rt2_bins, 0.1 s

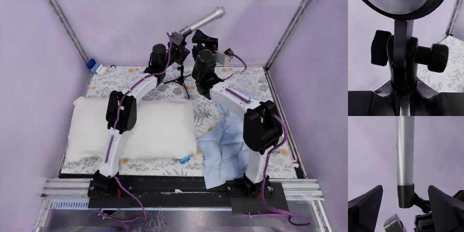R 551 -89 363, 96 -26 14, 10 -18 -98, 67. L 620 -41 243, 69 -72 6, -72 -69 0, 7. Camera -120 9 855, 51 2 -86, 1 -100 -2

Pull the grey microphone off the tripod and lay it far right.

0 130 127 129 128 128 128 63 128 128 128 128 128 128 255
